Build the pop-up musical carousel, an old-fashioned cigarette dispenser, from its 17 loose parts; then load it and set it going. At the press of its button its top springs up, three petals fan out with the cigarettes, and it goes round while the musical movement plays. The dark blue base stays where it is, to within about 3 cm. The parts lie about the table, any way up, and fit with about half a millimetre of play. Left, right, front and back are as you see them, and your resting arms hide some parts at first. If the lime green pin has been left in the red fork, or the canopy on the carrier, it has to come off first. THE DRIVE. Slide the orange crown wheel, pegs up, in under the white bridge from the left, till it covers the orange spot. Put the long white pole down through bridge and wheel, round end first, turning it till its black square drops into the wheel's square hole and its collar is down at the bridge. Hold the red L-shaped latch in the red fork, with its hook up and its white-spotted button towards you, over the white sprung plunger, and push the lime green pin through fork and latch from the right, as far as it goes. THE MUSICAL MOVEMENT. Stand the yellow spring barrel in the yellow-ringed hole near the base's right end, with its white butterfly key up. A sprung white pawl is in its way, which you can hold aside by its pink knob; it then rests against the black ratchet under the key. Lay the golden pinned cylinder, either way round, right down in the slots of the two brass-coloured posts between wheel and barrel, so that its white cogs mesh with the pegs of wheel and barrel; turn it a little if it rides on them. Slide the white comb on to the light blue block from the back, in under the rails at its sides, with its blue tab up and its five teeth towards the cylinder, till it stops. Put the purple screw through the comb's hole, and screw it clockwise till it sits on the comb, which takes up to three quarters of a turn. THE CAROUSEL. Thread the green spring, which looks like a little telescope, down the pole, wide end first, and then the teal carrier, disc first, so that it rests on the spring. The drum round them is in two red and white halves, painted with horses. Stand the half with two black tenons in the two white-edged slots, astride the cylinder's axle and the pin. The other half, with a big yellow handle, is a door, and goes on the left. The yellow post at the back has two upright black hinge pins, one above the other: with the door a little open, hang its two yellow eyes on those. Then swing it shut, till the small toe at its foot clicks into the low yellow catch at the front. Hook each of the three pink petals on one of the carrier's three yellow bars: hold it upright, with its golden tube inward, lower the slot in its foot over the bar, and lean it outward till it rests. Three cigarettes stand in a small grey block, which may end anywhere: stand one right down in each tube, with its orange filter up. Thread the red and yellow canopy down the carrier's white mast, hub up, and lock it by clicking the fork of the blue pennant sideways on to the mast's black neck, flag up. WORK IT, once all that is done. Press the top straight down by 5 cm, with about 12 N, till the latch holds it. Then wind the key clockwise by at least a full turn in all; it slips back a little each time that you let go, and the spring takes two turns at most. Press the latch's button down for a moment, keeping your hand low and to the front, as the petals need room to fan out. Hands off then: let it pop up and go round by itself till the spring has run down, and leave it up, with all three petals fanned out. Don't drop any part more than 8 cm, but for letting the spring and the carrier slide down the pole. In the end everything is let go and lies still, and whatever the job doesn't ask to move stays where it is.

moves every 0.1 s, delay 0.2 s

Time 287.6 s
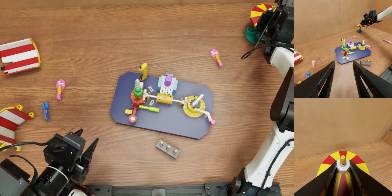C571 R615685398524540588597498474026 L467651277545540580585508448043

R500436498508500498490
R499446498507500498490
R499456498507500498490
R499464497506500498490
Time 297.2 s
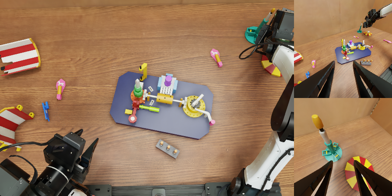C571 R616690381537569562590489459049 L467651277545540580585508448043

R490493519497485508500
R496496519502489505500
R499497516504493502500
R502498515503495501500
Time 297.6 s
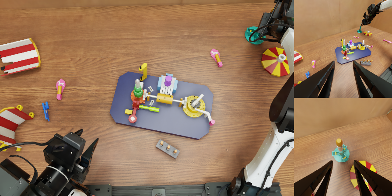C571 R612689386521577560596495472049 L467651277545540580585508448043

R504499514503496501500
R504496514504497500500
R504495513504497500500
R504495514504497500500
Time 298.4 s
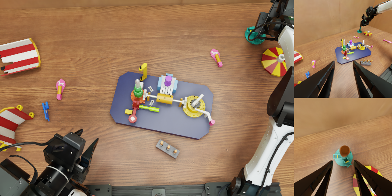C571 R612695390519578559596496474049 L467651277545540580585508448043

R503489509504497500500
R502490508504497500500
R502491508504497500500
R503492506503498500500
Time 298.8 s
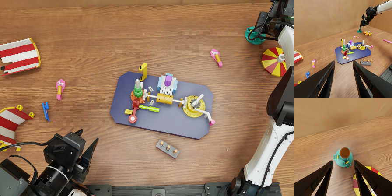C571 R612694391519578560597496475049 L467651277545540580585508448043

R503494504
R503497501
hold
hold
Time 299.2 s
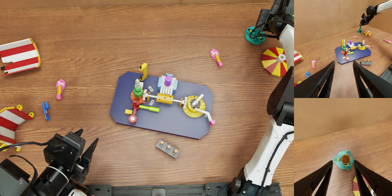C571 R613692392518576563597497476049 L467651277545540580585508448043

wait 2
R502506501
R504510502
R505513502
R505513501
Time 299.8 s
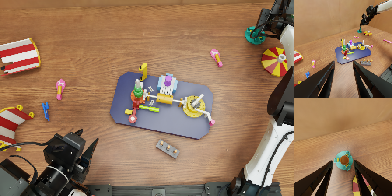C571 R613692393518576563597497476049 L467651277545540580585508448043

R503509501
R501507502
R500507504
R500507505
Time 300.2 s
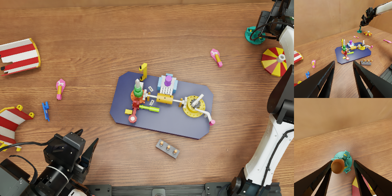C571 R615696393518576563597497476049 L467651277545540580585508448043

R500505506
R500500504
R499497503
R499496502
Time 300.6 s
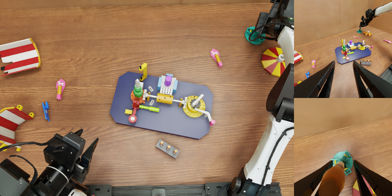C571 R615699394518577562597497476049 L467651277545540580585508448043

R499496502
R499496502
R499497502
R499498501
R499499501
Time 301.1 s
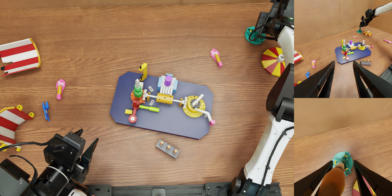C571 R615698395518576562597497476049 L467651277545540580585508448043

hold
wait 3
R500500500500500500460
R500499500500500500460
R500500500500500500471
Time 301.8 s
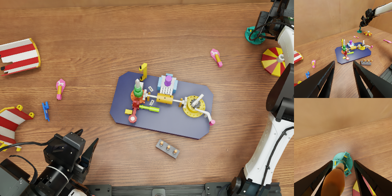C571 R615698395518576562597497476029 L467651277545540580585508448043

R500500500500500500482
R500500500500500500483
R500500500500500500483
hold
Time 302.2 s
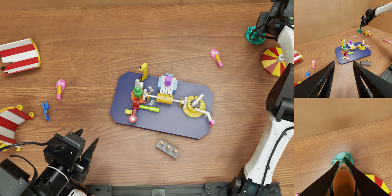C571 R615698395518576563597497476018 L467651277545540580585508448043

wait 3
R500491499
R500482499
R498470499
R495461500502499500490
R484461494503496499490
R474462488504493499490
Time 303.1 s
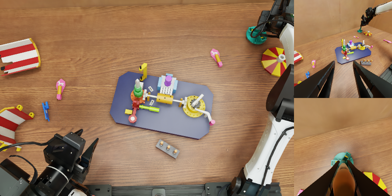C571 R615694394517578560597497476018 L467651277545540580585508448043

R463460481504490499490
R467462485504491499490
R465463484504491499490
R464470479503490500490
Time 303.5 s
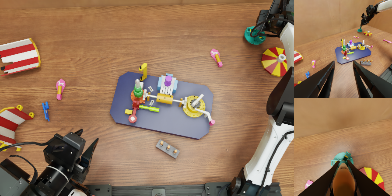C571 R608688391514578562598497482018 L467651277545540580585508448043

R459473474502489500490
R467475481503491500490
R466472481503491500490
R465473478503491500490
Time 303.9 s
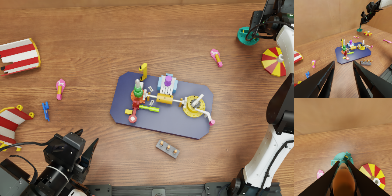C571 R598684386508578563600497491018 L467651277545540580585508448043

R459474473502489500490
R467477478502491500490
R466476478502491500490
R465479474501491500490
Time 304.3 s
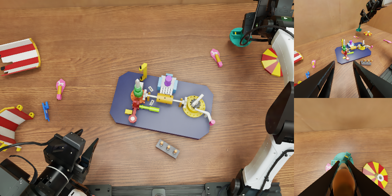C571 R588679381503577564600497500018 L467651277545540580585508448043

R459479470501489500490
R467481476502491500490
R468480475502491500490
R467482473501491500490
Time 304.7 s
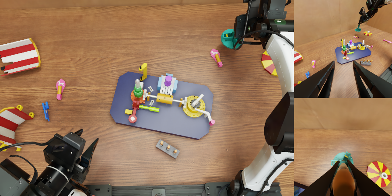C571 R578675376497576565600497508018 L467651277545540580585508448043

R460481469500489501490
R468482475501491501490
R469482475502492501490
R468484472501491500490
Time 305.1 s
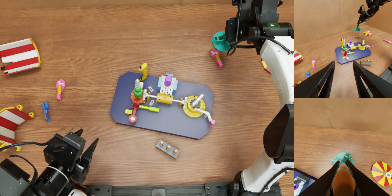C571 R569671371491576564598497517018 L467651277545540580585508448043

R461483468500490500490
R470485474501492500490
R471484474501492501490
R470486472500492500490
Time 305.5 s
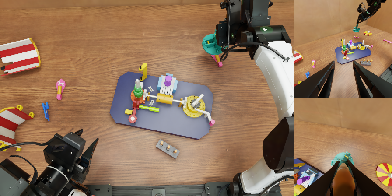C571 R558667365486576563597497526018 L467651277545540580585508448043

R463485468500490500490
R471486474501492501490
R474486473501492501490
R472487471500492500490
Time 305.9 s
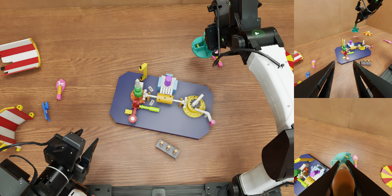C571 R548663360480576562594497534018 L467651277545540580585508448043

R464486467500490500490
R473487474501492500490
R476485475502493500490
R474484473501493500490
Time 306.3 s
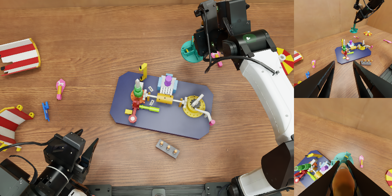C571 R538661354474576559590497543018 L467651277545540580585508448043

R466481469501491500490
R476481477503494501490
R477475480505494502490
R475472478505494502490
